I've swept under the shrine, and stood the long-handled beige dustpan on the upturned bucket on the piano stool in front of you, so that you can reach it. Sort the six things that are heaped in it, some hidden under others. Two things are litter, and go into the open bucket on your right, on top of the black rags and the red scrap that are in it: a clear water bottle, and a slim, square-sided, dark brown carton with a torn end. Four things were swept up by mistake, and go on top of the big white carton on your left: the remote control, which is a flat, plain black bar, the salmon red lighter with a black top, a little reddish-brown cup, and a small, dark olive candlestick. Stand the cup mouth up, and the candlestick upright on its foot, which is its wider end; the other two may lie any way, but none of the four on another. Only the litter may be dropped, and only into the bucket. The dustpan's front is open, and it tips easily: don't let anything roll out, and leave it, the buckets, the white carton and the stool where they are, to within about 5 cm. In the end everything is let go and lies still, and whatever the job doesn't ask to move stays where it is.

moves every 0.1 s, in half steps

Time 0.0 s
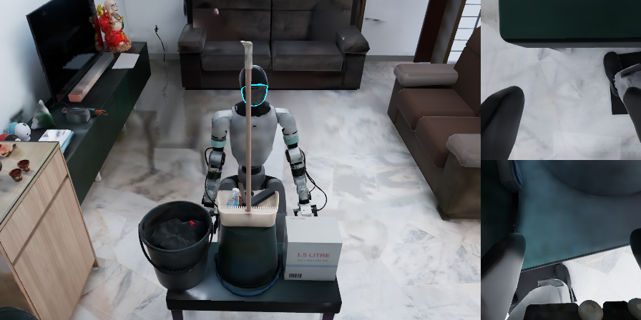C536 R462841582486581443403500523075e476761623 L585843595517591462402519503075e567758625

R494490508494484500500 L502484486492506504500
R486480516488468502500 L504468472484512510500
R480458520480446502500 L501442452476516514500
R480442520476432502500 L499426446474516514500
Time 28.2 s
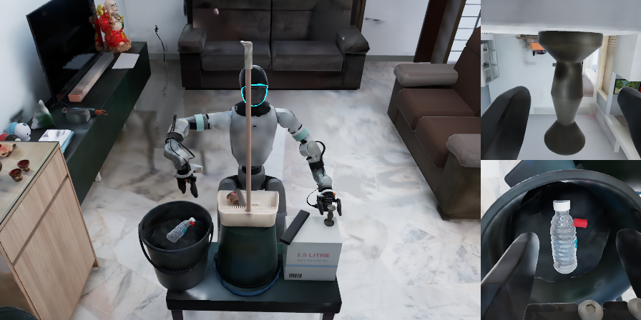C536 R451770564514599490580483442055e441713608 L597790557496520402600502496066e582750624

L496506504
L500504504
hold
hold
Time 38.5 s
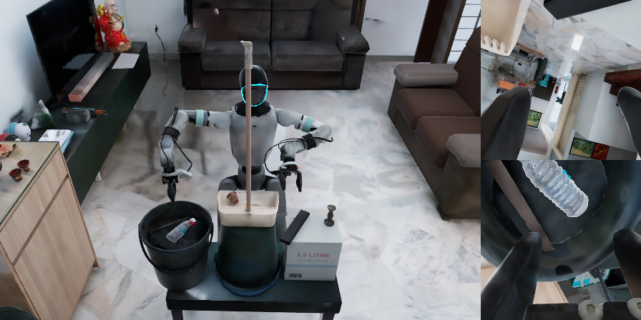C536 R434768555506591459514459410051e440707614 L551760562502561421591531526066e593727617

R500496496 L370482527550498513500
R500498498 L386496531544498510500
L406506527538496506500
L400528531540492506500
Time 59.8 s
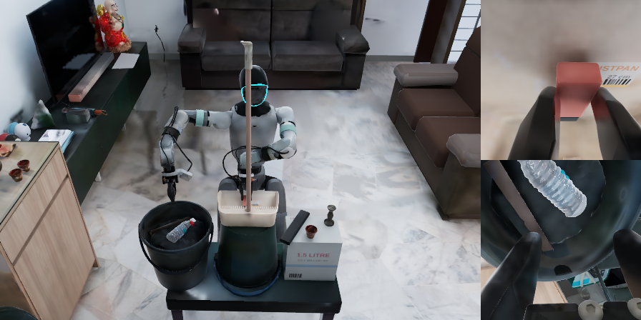C536 R434768555506591459514458410051e440707614 L508782573498587450600500496025e550724588

L498432500
L498452502
L496476504
L498492502
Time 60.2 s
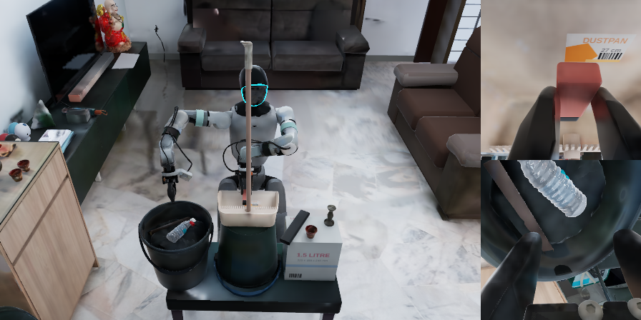C536 R434768555506591459514458410051e440707614 L508776574498587451600500496025e552720587

L498494498
L498494498
L498494496
L500496498
hold
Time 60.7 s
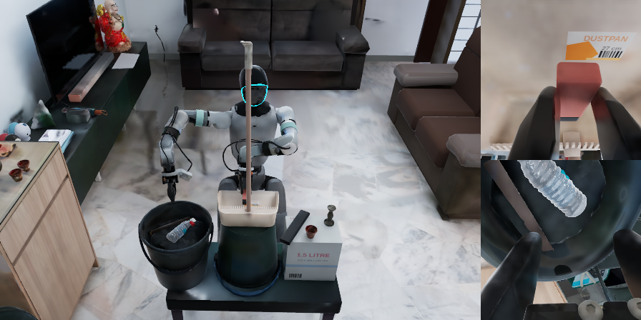C536 R434768555506591459514458410051e440707614 L508775574498587450600500496025e552719587

hold
hold
hold
L516482492500496502490
L534466488500492504490
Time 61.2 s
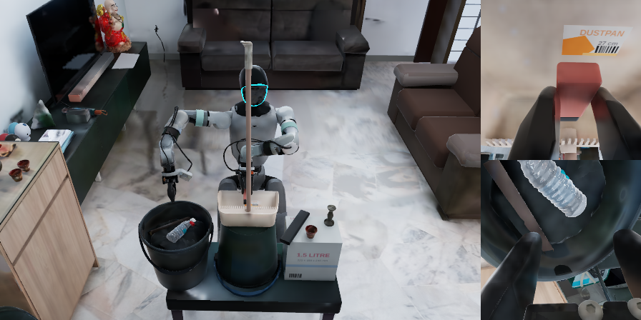C536 R434768555506591459514458410051e440707614 L510773572498586450600501498025e554718588

L556444481500488506490
L568432483500488506490
L588426475498482508490
L600426471498478510490
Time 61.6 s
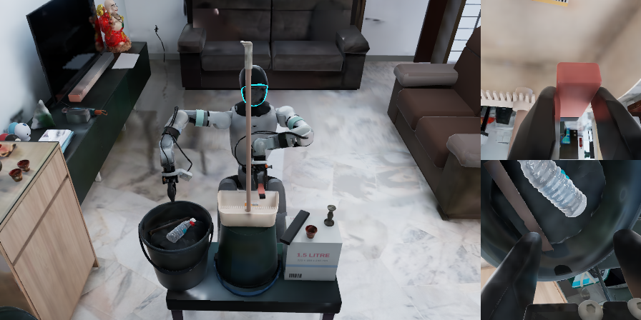C536 R434768555506591459514458410051e440707614 L526760566502585448599505512025e569710591

L616452465498470510490e599456559
L620478461500468510490e585472565
L624520463506466506490
L626548463510464506490
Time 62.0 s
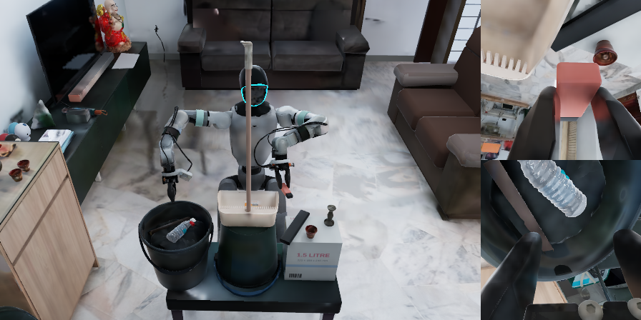C536 R434768555506591459514458410051e440707614 L549757559510586449594509534025e585705601

L626570465510460504490
L626580465508460502490
L616592469506458498490
L610600471504458496490
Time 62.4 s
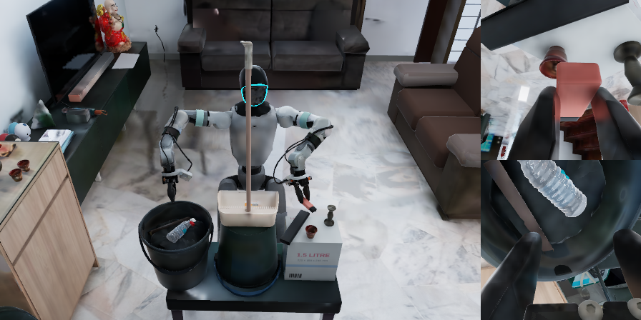C536 R434768555506591459514458410051e440707614 L570773554521589460581507558025e588711604

L582602477502460492490
L564598483500462488490
L540584486498472488490
L532570488496480490490
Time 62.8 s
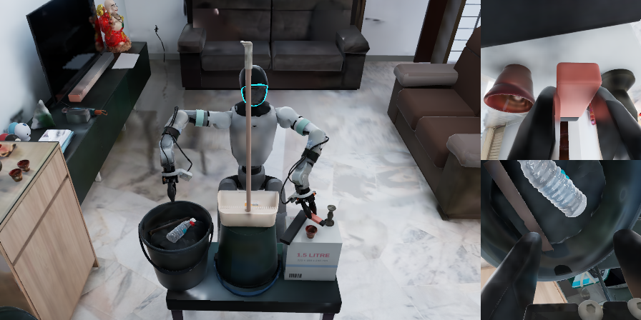C536 R434768555506591459514458410051e440707614 L578791552533589467570501572025e583722599

L522550490496490494490
L516538494496494496490
L512526496
L510520498
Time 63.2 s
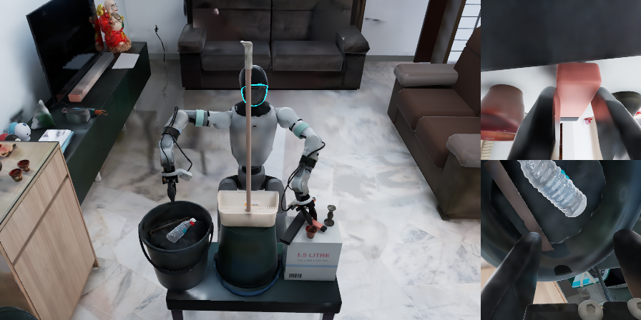C536 R434768555506591459514458410051e440707614 L579798551535588467567501574025e580727598

L510510498500500498522
L508504498500500498522
L504504500500502500517e504508506
L504502500e504508506
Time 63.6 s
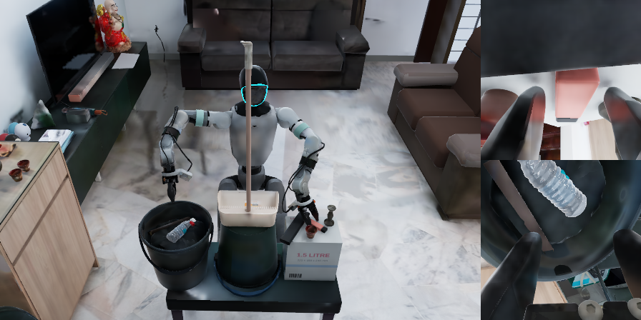C536 R434768555506591459514458410051e440707614 L579799552534588467567502575046e579728598

L504500498
L506498498
L506500500
L504500500
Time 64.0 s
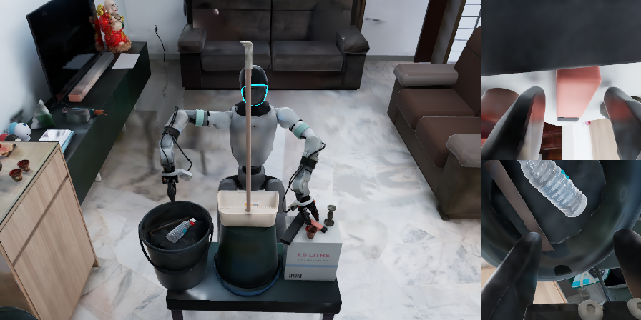C536 R434768555506591459514458410051e440707614 L580799551534588467567502574046e580729599

hold
hold
hold
L498486504
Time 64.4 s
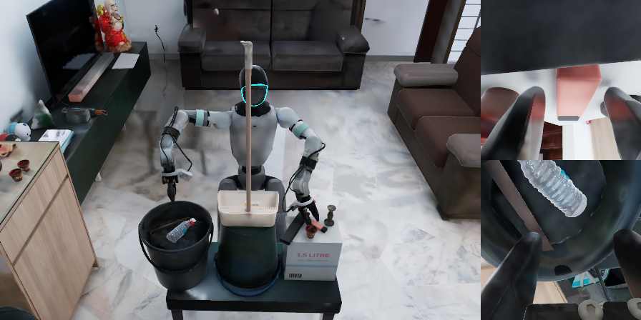C536 R434768555506591459514458410051e440707614 L580798551535588467567502574046e580728599

L496472506
L492452508
L484440512
L484436518
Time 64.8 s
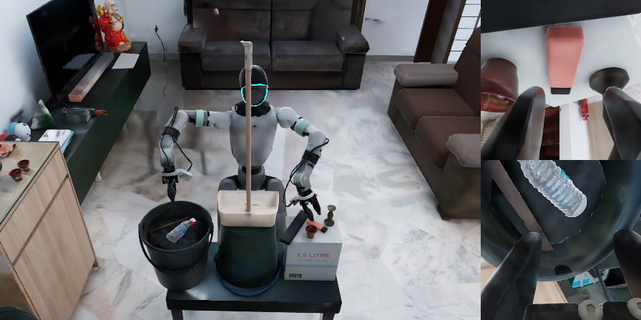C536 R434768555506591459514458410051e440707614 L581789553536587467566501575046e584723600

L482440524
L484450522
L486458520
L488476510
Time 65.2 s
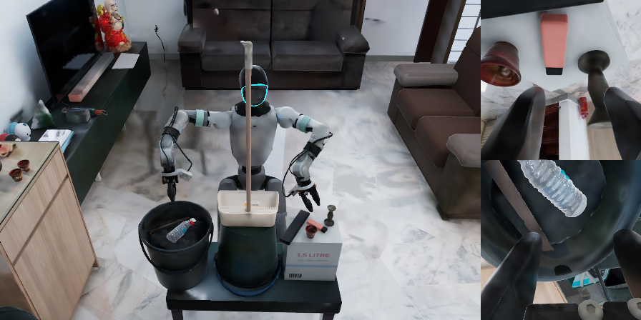C536 R434768555506591459514458410051e440707614 L580781557536587467566501575046e588717603

L492490504
L492496500
L494496498
L496496498
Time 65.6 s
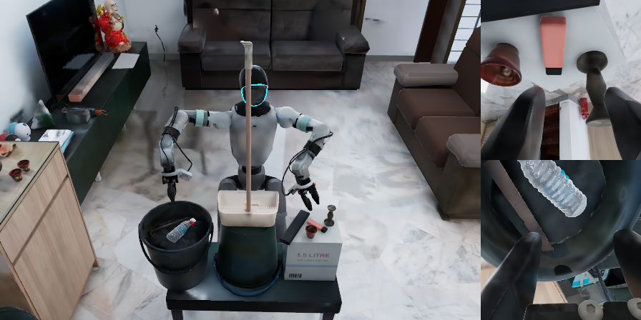C536 R434768555506591459514458410051e440707614 L579780557536588467567501575046e588717604

L496496496
L498498498
hold
hold
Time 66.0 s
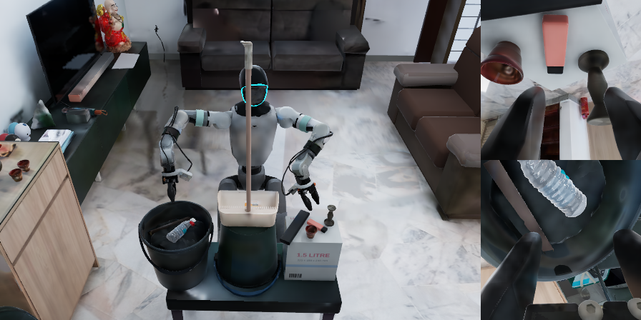C536 R434768555506591459514458410051e440707614 L579780557535587467567501575046e588717604

hold
hold
hold
hold
